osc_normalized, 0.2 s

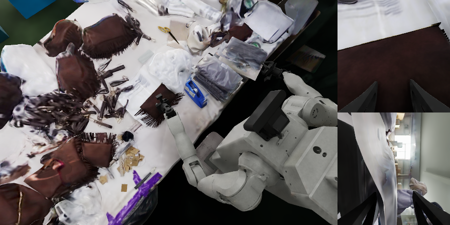R 249 -675 150, 97 23 3, -3 0 100, 56. L 642 24 45, 70 -21 -69, -28 -96 0, 48. Camera 260 341 1421, 19 -21 -96, -75 -66 -1

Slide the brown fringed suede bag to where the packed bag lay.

[-0.168, -0.050, 0.022, 0.002, -0.009, -0.002, -0.34, -0.220, 0.070, -0.004, 0.000, 0.000, 0.000, -0.06]
